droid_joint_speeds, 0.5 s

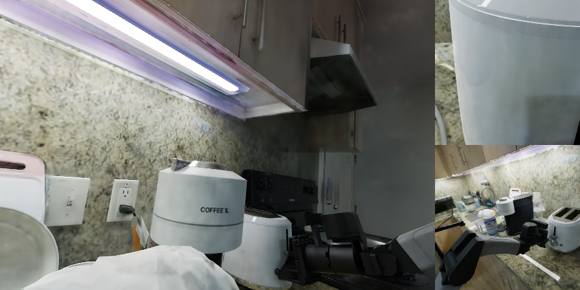R joints 0 140 102 20 5 1, 669 -14 60, 95 -8 -31, -9 -100 1, 0. Camera 398 542 295, 70 -70 15, -71 -69 11

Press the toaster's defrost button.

[0.00, -0.24, -0.35, 0.15, -0.01, 0.00, 1.00]
